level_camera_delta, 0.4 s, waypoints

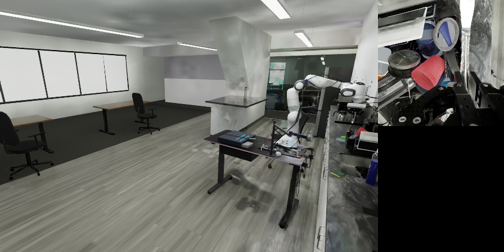R 1619 444 1901, 24 95 20, -67 1 74, 14. Camera 818, 0 27 96, 100 0 0

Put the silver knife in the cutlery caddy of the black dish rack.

R603465652516511482486
